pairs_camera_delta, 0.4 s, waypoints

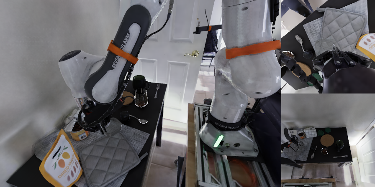R -165 163 599, 12 80 59, -72 48 -50, 6. Camera 547, -3 -84 -54

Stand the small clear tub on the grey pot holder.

position x=+2 y=+44 z=-66 rotation rx=+1.0 ry=-5.3 rz=-2.8 grip=-6
